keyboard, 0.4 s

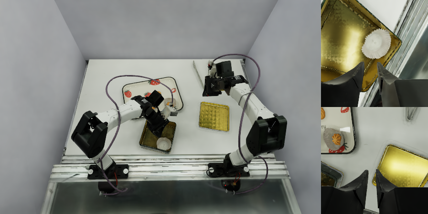R 241 785 538, -27 82 51, 96 21 17, 14. L -9 861 341, 49 86 -17, 39 -39 -83, 20. Camera 952, 0 86 50, 100 0 0

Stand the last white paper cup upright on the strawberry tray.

L> d4 f26 x1
